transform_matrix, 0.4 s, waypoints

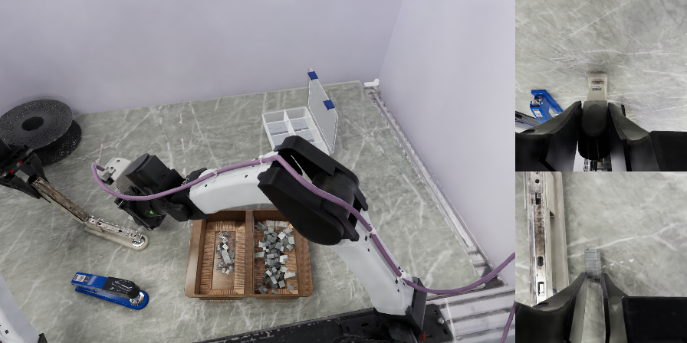R 327 174 30, 42 66 -62, 85 -53 1, 14. L 388 371 105, -9 -16 -98, 87 -49 0, 27. Camera -137 -12 711, 62 -11 -77, -18 -98 0
right matrix: 0.321 0.849 0.419 0.327 0.531 -0.528 0.663 0.174 0.785 0.010 -0.620 0.030; gripper: 0.014
left matrix: 0.484 0.870 -0.095 0.388 0.855 -0.493 -0.161 0.371 -0.187 -0.003 -0.982 0.105; gripper: 0.027

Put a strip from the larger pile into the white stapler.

right matrix: 0.291 0.873 0.392 0.328 0.518 -0.489 0.702 0.178 0.804 -0.001 -0.594 0.020; gripper: 0.027
left matrix: 0.485 0.870 -0.094 0.388 0.854 -0.494 -0.161 0.371 -0.186 -0.002 -0.982 0.105; gripper: 0.021
